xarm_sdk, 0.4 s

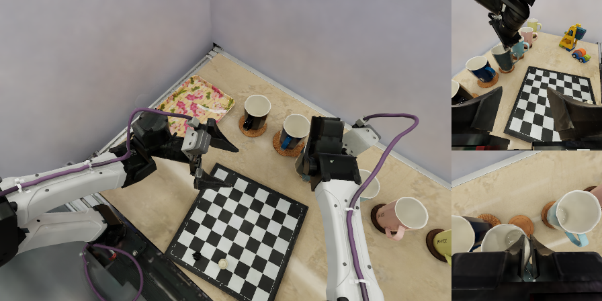R 516 -64 130, 69 -24 -69, -34 -94 0, 11. L 314 127 209, 46 -88 -10, -89 -46 0, 88. Camera 142 -1 762, 32 27 -91, 62 -78 -1
right.set_servo_cartesian([515.9, -63.5, 129.8, -179.8, -46.6, -19.7])
right.set_gripper_position(101)
left.set_servo_cartesian([314.2, 127.0, 208.9, -180.0, -84.5, -62.6])
left.set_gripper_position(844)

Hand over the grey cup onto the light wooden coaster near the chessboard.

right.set_servo_cartesian([523.7, -78.3, 141.8, -181.5, -52.2, -23.6])
right.set_gripper_position(0)
left.set_servo_cartesian([314.7, 126.9, 210.0, -178.6, -84.6, -64.0])
left.set_gripper_position(850)
